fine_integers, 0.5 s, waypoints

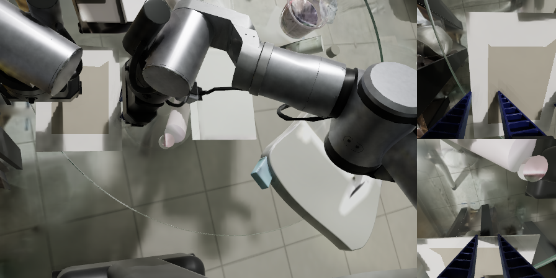R 359 86 12, 0 6 -100, -100 0 0, 33. L 375 223 14, 14 -8 -99, 1 -100 8, 44. Camera 147 195 720, 19 -37 -91, -8 -93 36
35930,8557,1235,-21924,21873,714,3336,37492,22279,1449,30566,206,2135,4412

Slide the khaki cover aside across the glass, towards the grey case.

35237,8530,1475,-21909,21809,864,3454,36797,21338,1649,30513,185,2107,4300
